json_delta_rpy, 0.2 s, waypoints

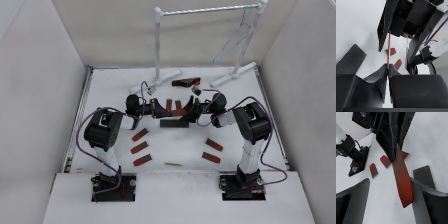R 304 -18 135, -4 100 1, 84 4 -55, 63. L 317 42 134, 19 -98 -7, -55 -16 82, 2. Camera -162 53 978, 50 -1 -87, -1 -100 0

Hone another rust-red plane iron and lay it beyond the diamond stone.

{"right": {"position": {"x": 1.8, "y": -2.9, "z": -6.0}, "rotation": {"roll": 1.0, "pitch": 12.6, "yaw": -0.2}, "grip": 0.57}, "left": {"position": {"x": -14.8, "y": 2.9, "z": -6.2}, "rotation": {"roll": -4.5, "pitch": -10.2, "yaw": -4.0}, "grip": 0.00}}
